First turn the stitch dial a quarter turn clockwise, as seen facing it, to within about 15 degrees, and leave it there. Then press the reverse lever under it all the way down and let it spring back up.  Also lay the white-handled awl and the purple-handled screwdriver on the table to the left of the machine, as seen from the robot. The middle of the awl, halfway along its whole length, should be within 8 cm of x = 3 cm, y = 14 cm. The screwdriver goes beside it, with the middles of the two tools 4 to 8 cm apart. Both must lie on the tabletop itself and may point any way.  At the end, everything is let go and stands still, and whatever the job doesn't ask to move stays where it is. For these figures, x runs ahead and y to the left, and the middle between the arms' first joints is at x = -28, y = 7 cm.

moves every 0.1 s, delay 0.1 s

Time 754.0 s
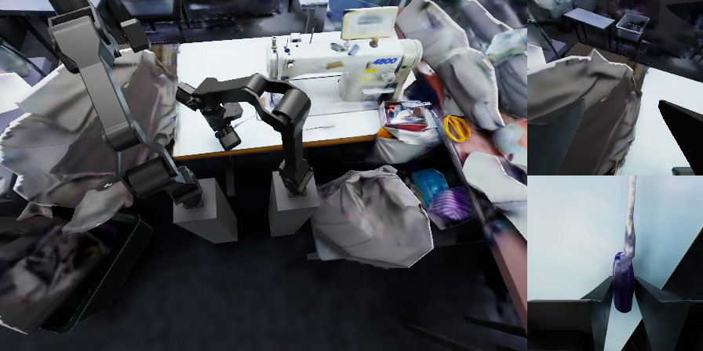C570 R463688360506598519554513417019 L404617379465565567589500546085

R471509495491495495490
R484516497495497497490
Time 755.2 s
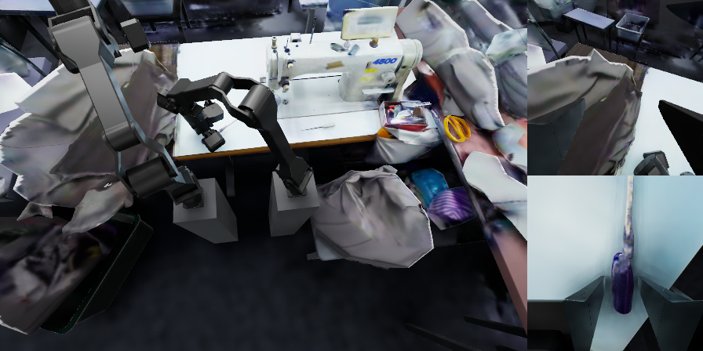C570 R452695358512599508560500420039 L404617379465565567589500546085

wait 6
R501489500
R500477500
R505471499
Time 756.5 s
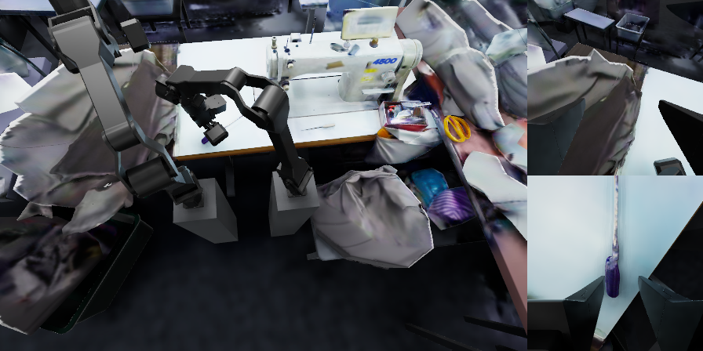C570 R458682357511599509562500422039 L404617379465565567589500546085

R554499491500493500500
R562500491500495500500
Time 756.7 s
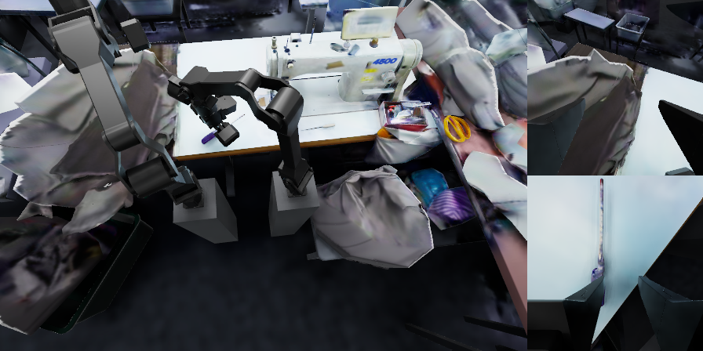C570 R467682356510599509565500424039 L404617379465565567589500546085

R564499491500496500500
R565499494501500499500
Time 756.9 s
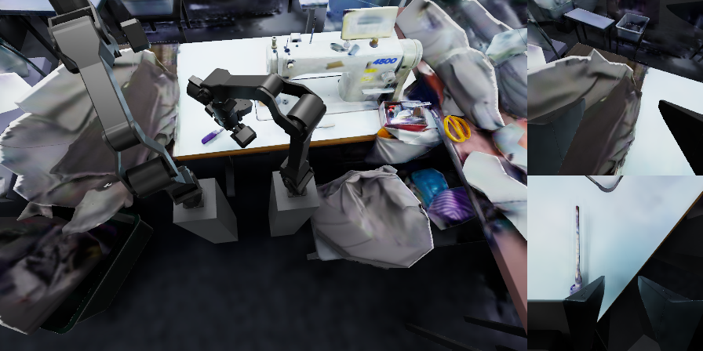C570 R480682354510599509568500427039 L404617379465565567589500546085

R565499497501503499500
R566500500500510500500
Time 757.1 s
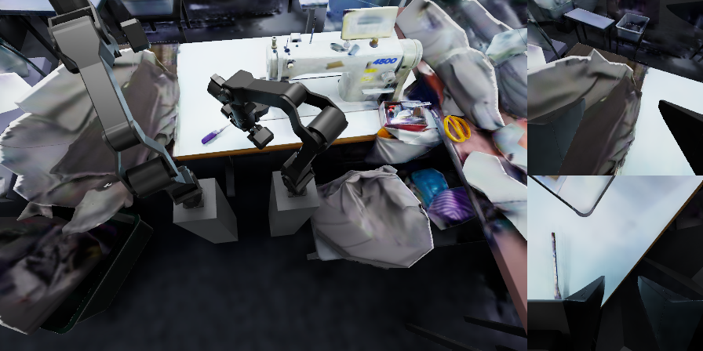C570 R493681353510599509568500426039 L404617379465565567589500546085

R567500501500514500500
R566500505501518499500
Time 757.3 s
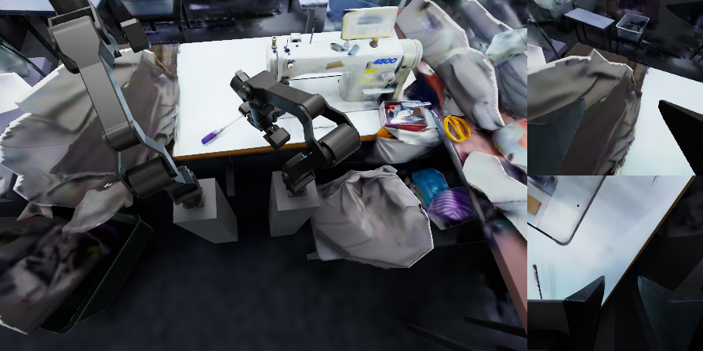C570 R506681353510599509562501421039 L404617379465565567589500546085

R566500508501521499500
R566500512500522498500
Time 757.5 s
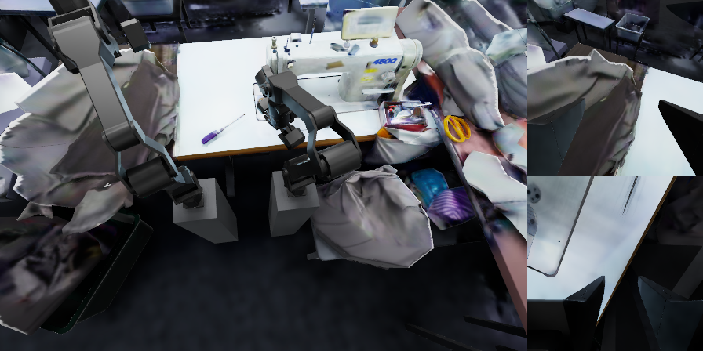C570 R519681355512599508550501414039 L404617379465565567589500546085

R565501516500521498500
R562501521500516498495
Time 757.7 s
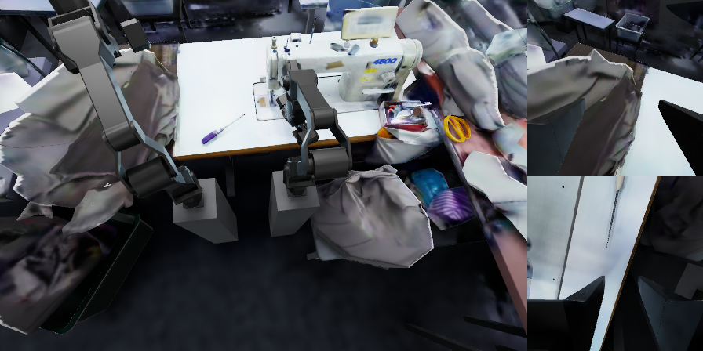C570 R532681357514599506536500407039 L404617379465565567589500546085

R560502524500512498495
R550501523500506499500
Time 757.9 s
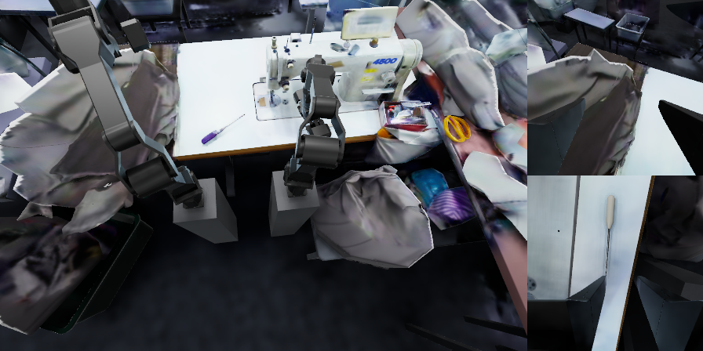C570 R541681360515599504528500404036 L404617379465565567589500546085

R542502521500503499500
R527501516
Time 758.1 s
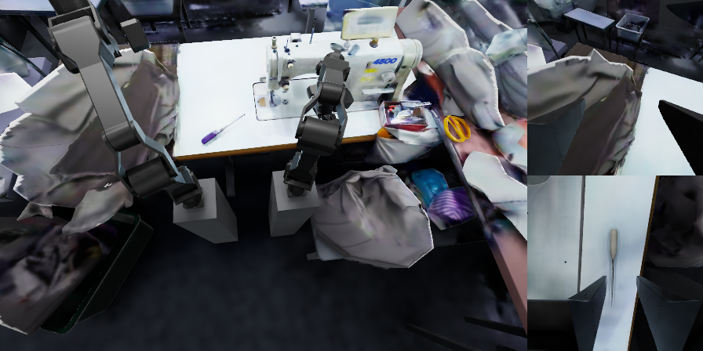C570 R554682366516599504522500403034 L404617379465565567589500546085

R517501510
R507500505
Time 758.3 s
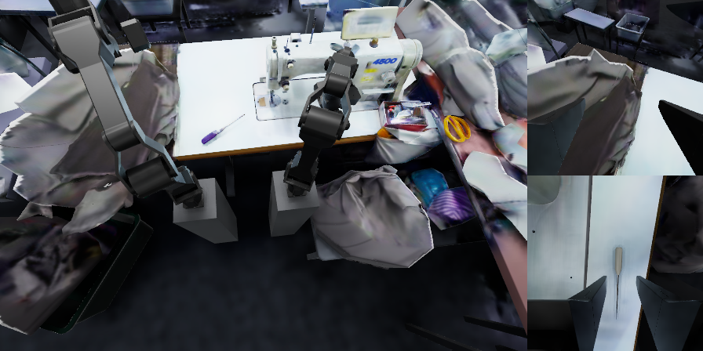C570 R558682369517599504522500402034 L404617379465565567589500546085

R503500502
hold
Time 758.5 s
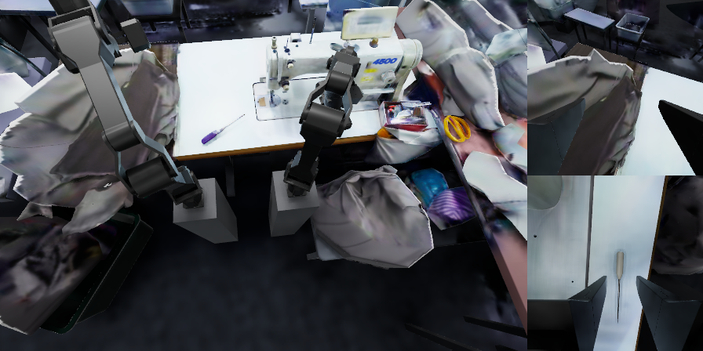C570 R560682370517599504522500402034 L404617379465565567589500546085

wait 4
R500509500500501500500
R502517500
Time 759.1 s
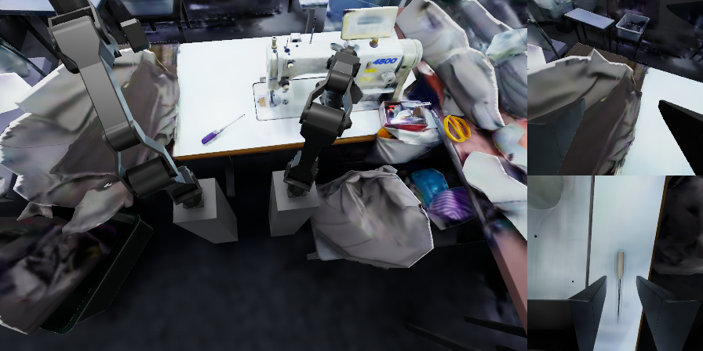C570 R560683370516599504522500402034 L404617379465565567589500546085

R503523500500501499500
R504524501
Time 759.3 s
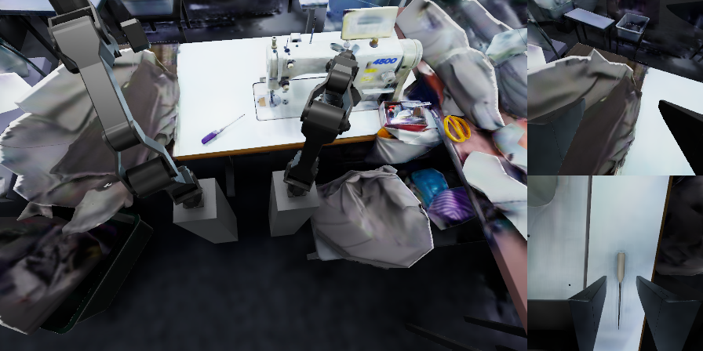C570 R560685370516599504522500402034 L404617379465565567589500546085

R503520500
R502515499
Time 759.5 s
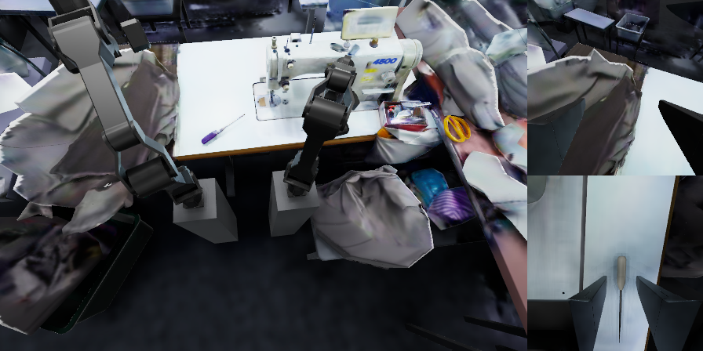C570 R561690370517598504521500402034 L404617379465565567589500546085

R502511500
R502511500
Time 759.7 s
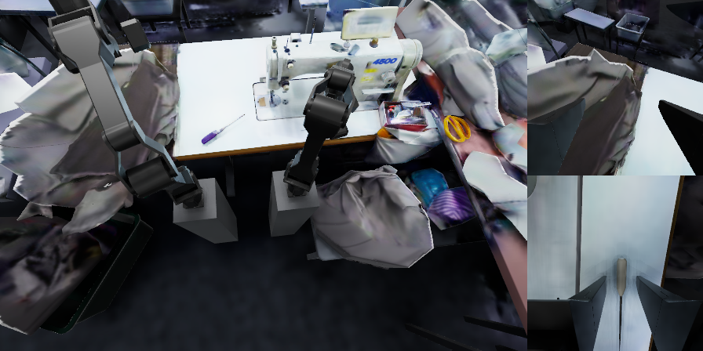C570 R561694370517598504520500402034 L404617379465565567589500546085

R501506500
R500503499
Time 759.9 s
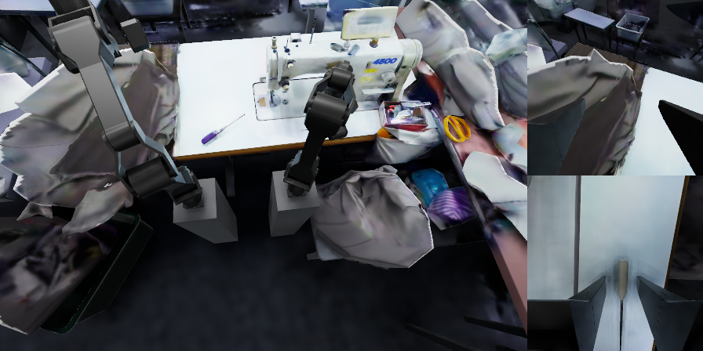C570 R561695370517598504521500402034 L404617379465565567589500546085

R500503499500501501466
R500502498500501500466
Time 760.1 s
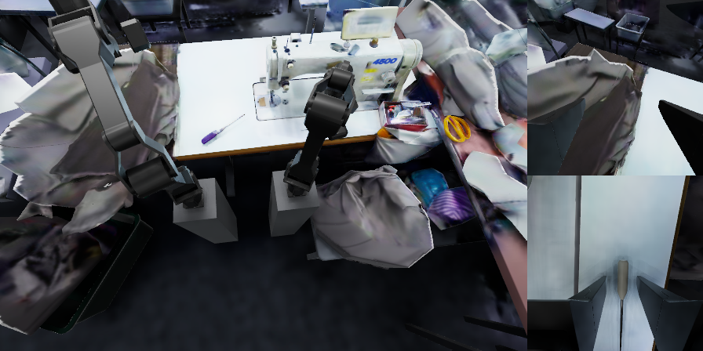C570 R561695370518598504521500402027 L404617379465565567589500546085

R501500499500501500480
R501500497499501501491
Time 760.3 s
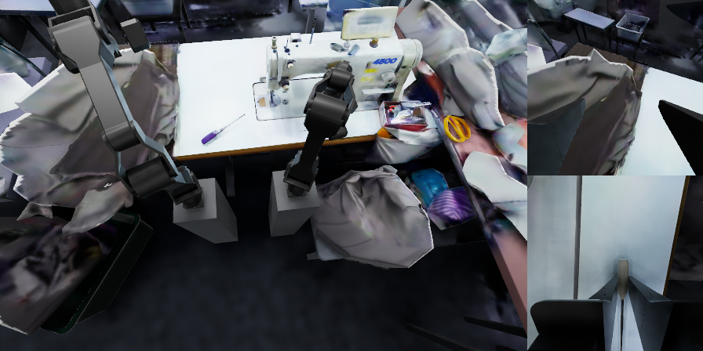C570 R561695370518598505521501402009 L404617379465565567589500546085

R501501499499500500492
R501501499500500500492
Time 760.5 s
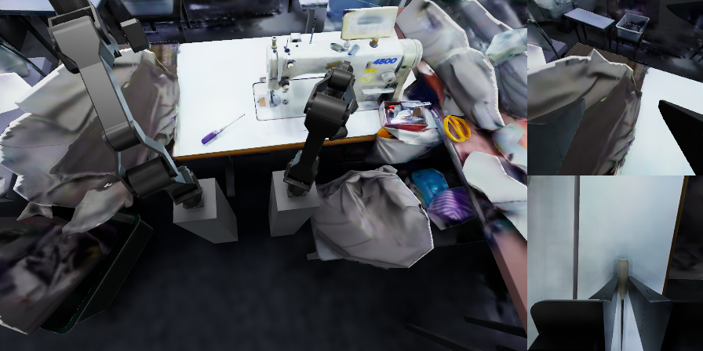C570 R561695370517598504520501402009 L404617379465565567589500546085

R500493499
R500486498
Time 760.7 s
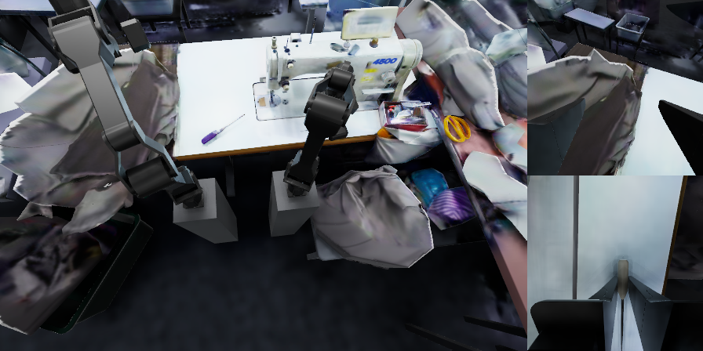C570 R561695370517598504520501402009 L404617379465565567589500546085

R500481498
R500481499
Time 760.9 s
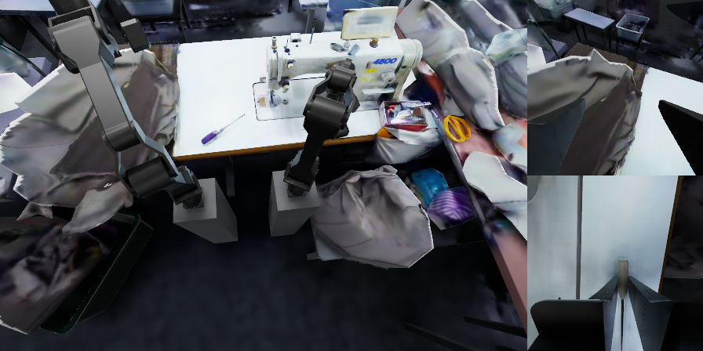C570 R561692370517598504520501402009 L404617379465565567589500546085

R500489499
R500497499
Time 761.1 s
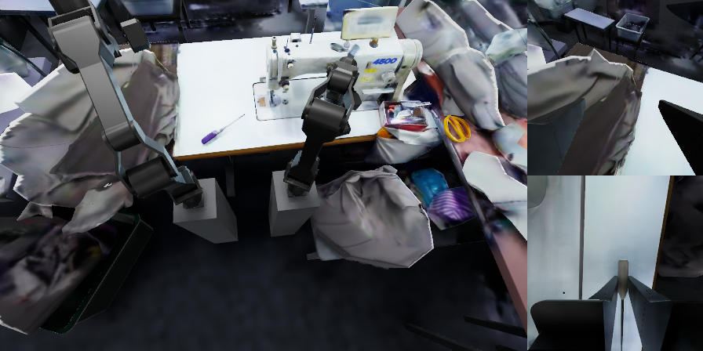C570 R561688370517598504520501402009 L404617379465565567589500546085

hold
hold
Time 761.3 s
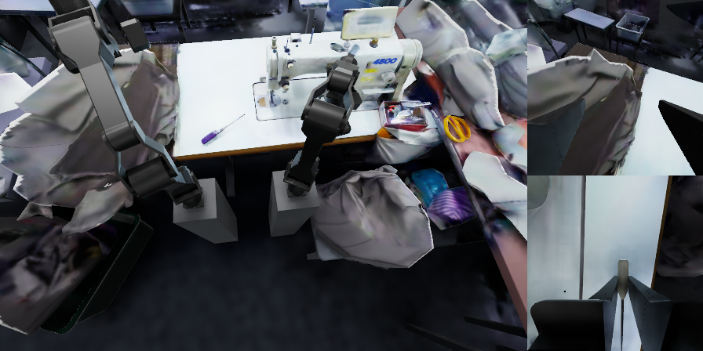C570 R561688369517598504520501402009 L404617379465565567589500546085

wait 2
R490500498504501500492
R481501495508503500492
R465501493513503501492
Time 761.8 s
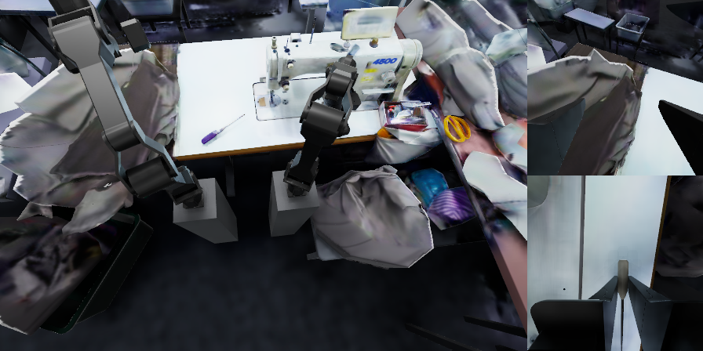C570 R559688369517598507520504402009 L404617379465565567589500546085

R456501491516503502492
R445500491516501504492
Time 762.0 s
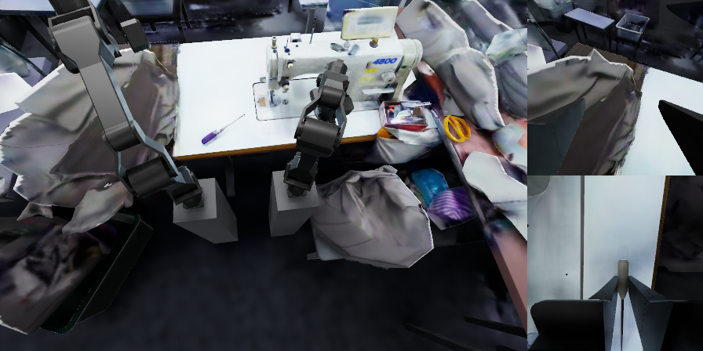C570 R552688367517597516517513402009 L404617379465565567589500546085

R440499491514498505492
R437498492510495504492
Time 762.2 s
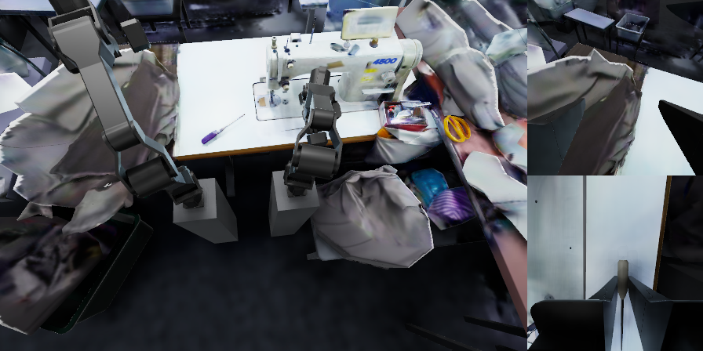C570 R541688365514595527517524404009 L404617379465565567589500546085

R437498493507493504492
R437496497504492503492
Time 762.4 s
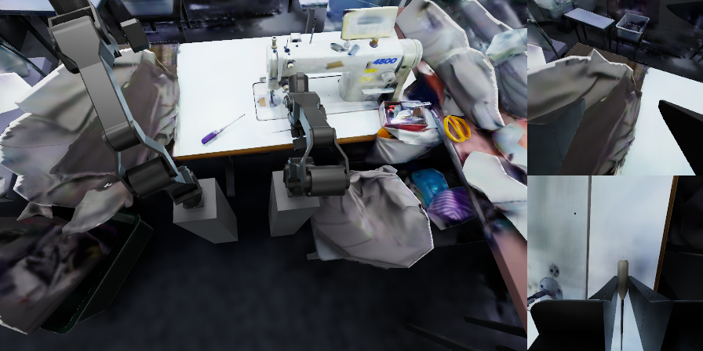C570 R528688364511594533520531407009 L404617379465565567589500546085

R437496498502492502492
R438495503501493500492
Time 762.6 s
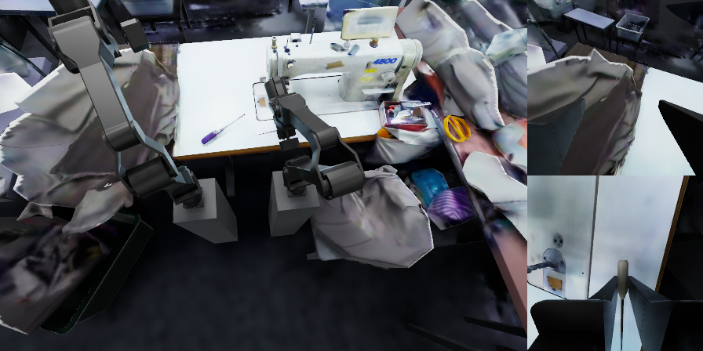C570 R516687363508593536525533409009 L404617379465565567589500546085

R437496506500494499492
R440496515497494497492
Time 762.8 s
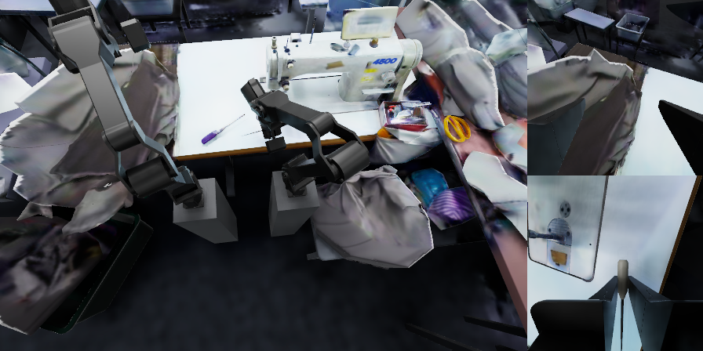C570 R503686363506593537530534411009 L404617379465565567589500546085

R441496521495493495492
R446497529490489493492
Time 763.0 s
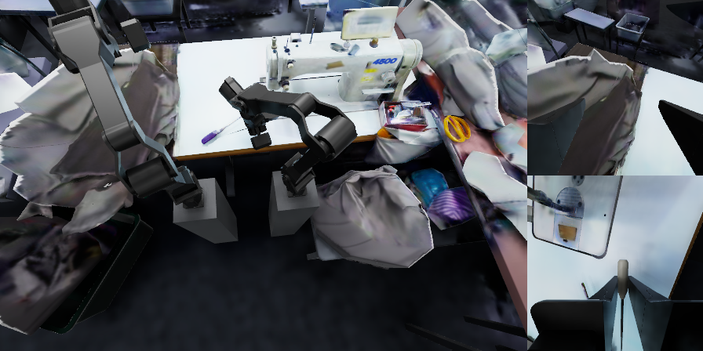C570 R494686365507593536533532411009 L404617379465565567589500546085

R449497533487487492492
R455498535485486493492
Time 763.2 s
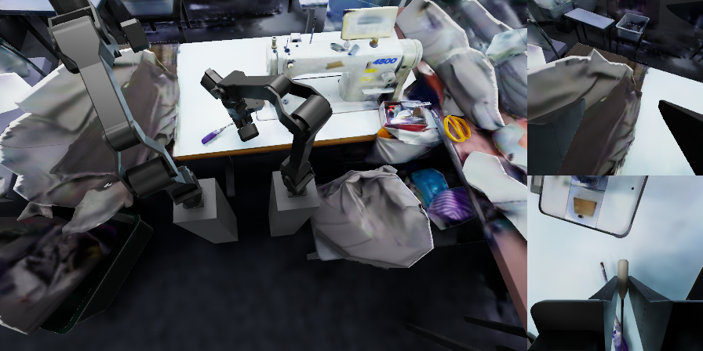C570 R481685373510595529543522412009 L404617379465565567589500546085

R457498533485486494492
R468504526488489496492
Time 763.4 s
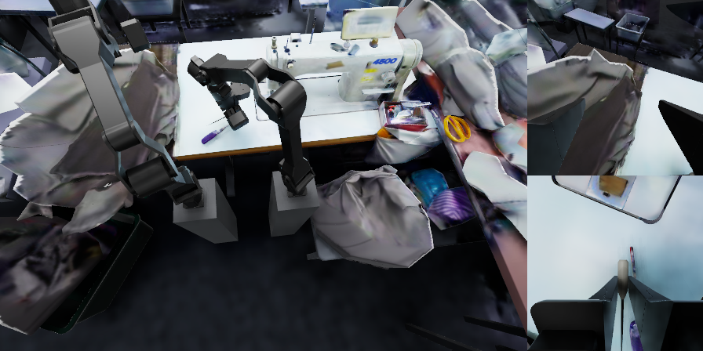C570 R471685380512597519552510415009 L404617379465565567589500546085

R477510519492492497492
R488519509496496499492
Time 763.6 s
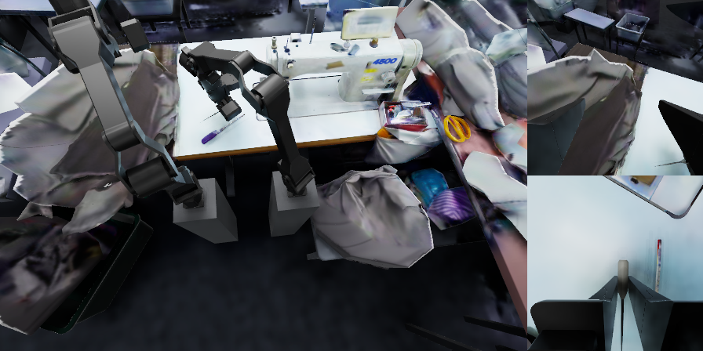C570 R465686384513598512558502419009 L404617379465565567589500546085

R495523504
R499521501
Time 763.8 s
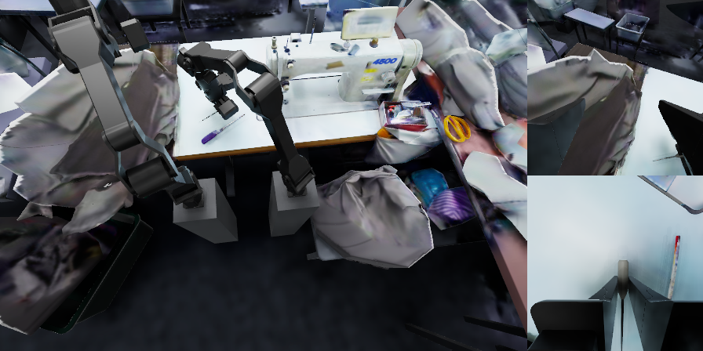C570 R463690386514598511560500420009 L404617379465565567589500546085

R499515500
R500507500
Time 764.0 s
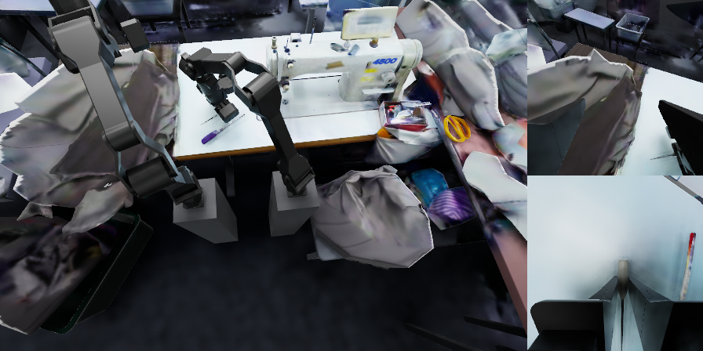C570 R463694386514599510560500420009 L404617379465565567589500546085

hold
R500500500499500500524
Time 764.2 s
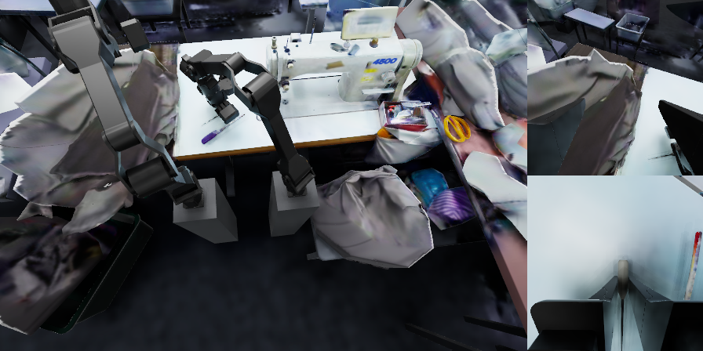C570 R463695386514599510560500420009 L404617379465565567589500546085

R500500500499500500524
R500500500500500500521
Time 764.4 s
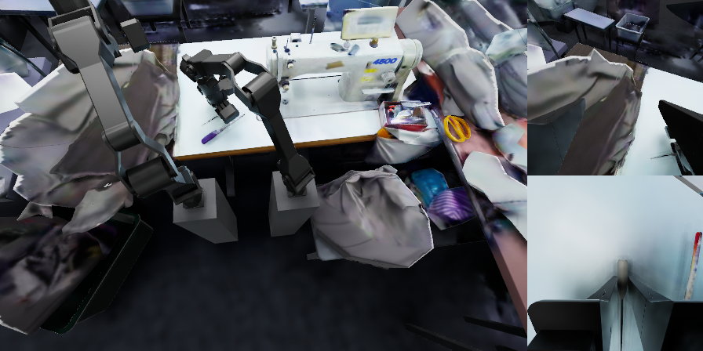C570 R463695386514599510560500420022 L404617379465565567589500546085

hold
hold
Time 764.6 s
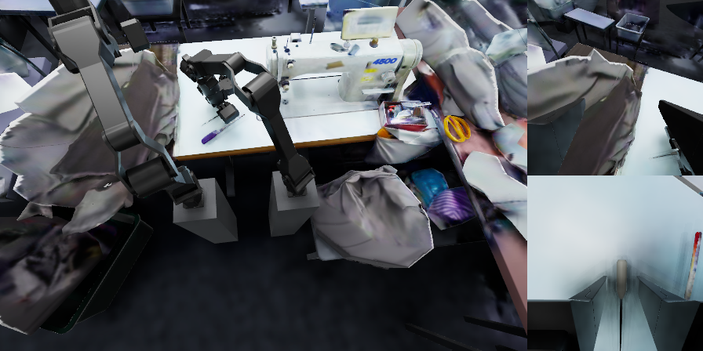C570 R463695386514599510560500420033 L404617379465565567589500546085

hold
hold
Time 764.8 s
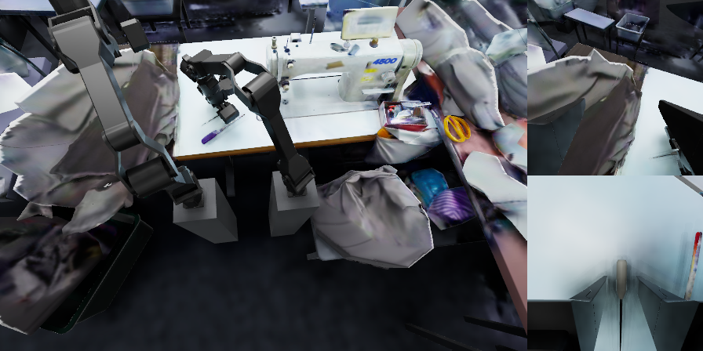C570 R463695386514599510560500420033 L404617379465565567589500546085

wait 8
R500491499
R501481499
R501469496
